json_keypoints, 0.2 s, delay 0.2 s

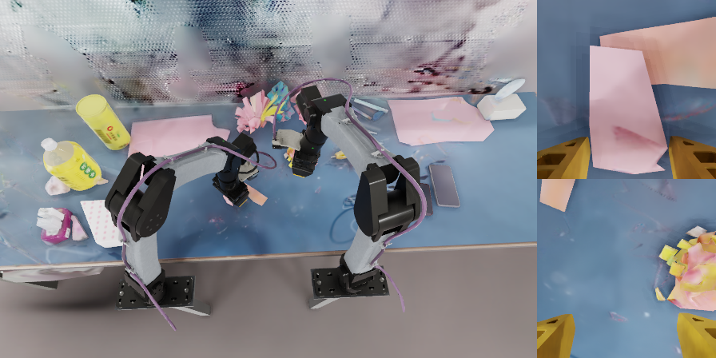R 324 -151 133, 5 19 -98, 96 -26 0, 62. L 277 59 18, -1 2 -100, -70 -71 0, 46. Camera -115 -34 851, 47 -3 -88, -5 -100 0
{"right": {"points": [317.1, -174.5, 250.2, 284.3, -140.4, 132.6, 363.1, -161.9, 132.7]}, "left": {"points": [278.7, 57.4, 138.1, 253.7, 35.8, 18.0, 300.5, 83.0, 18.2]}}

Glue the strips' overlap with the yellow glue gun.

{"right": {"points": [356.0, -241.3, 227.0, 322.6, -214.3, 107.9, 403.1, -220.2, 111.4]}, "left": {"points": [273.9, 63.9, 166.1, 247.1, 25.3, 45.9, 314.2, 92.4, 46.9]}}
